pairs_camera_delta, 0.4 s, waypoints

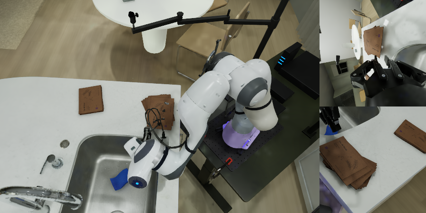R -52 121 1097, 8 -44 90, -3 90 44, 32. Camera 1039, 1 -55 -84

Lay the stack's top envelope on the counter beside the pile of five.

position x=+39 y=+1 z=-6 rotation rx=+1.0 ry=+0.6 rz=+2.8 grip=-1
